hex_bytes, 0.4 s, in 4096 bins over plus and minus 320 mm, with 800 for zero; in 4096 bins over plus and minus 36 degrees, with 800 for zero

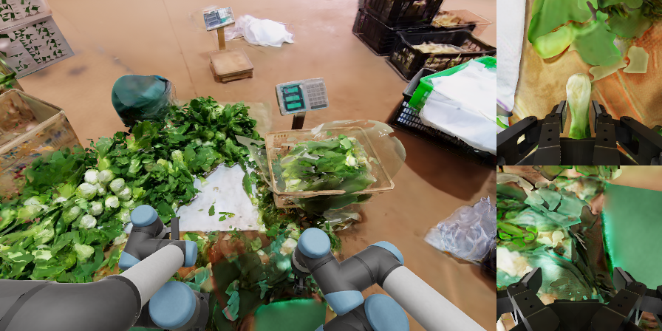R 160 863 228, 0 100 0, -17 0 -99, 85. L -347 957 357, 0 100 0, 23 0 -97, 30. Camera 987, -1 77 64, 100 1 0

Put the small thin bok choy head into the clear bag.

8008008008008008000007FE89C7F8800800800FFC
